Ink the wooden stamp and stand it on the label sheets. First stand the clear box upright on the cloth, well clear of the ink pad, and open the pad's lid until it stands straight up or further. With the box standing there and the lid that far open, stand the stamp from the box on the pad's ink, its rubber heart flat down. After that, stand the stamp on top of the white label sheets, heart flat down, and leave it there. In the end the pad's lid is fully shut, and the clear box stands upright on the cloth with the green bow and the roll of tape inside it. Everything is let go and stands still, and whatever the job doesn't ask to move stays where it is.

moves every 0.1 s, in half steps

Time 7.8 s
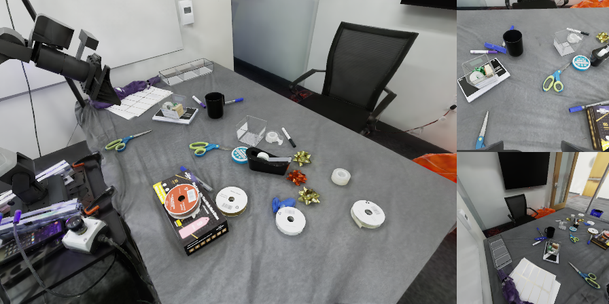C543 R408589411562565544558501418073

R509514524500494502460
R521530549500488502460
R530544569500484504473
R534552581500480506494
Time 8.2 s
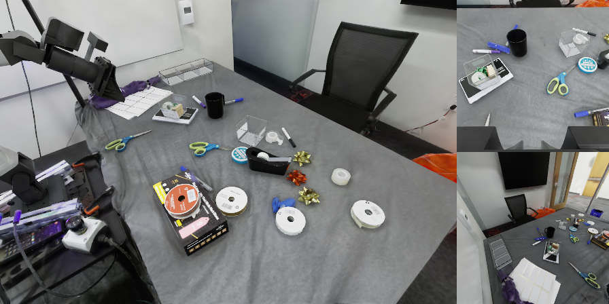C543 R410591416560566546560501420023

R534550583502478504511
R534540585504478502500
R534536587504476500500
R534538589504476502500
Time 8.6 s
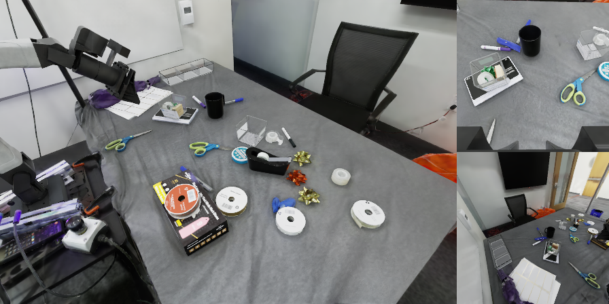C543 R415600427553568551567503426034

R532542587504476502500
R530546585502476504500
R528548583502476504500
R528546585502476504500
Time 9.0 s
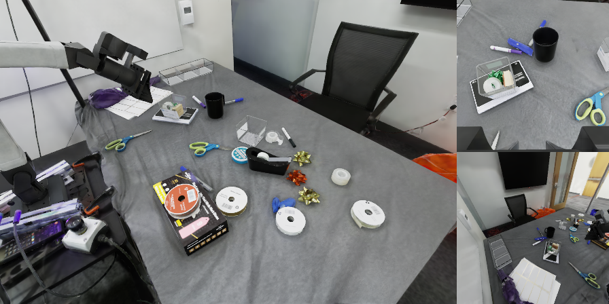C543 R421607441545569557575506434034

R528548585502476504500
R526550583502476504500
R524552581502476504500
R524554581500476504500
